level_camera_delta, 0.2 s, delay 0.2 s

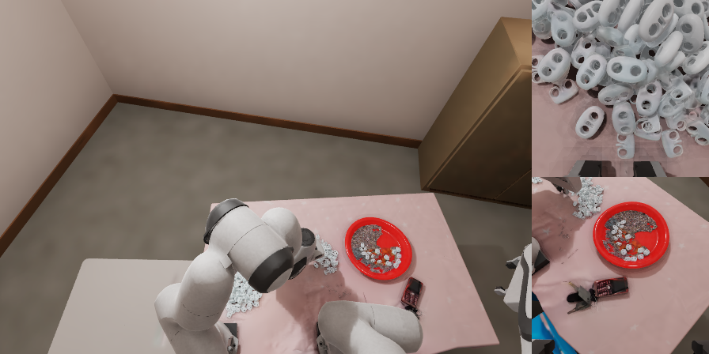R 642 829 227, -24 95 21, 66 0 75, 78. L 107 1180 377, -1 100 0, 94 1 34, 19. Camera 1199, -2 82 57, 100 2 0

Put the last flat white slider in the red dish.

R500500500 L500508504500503499502
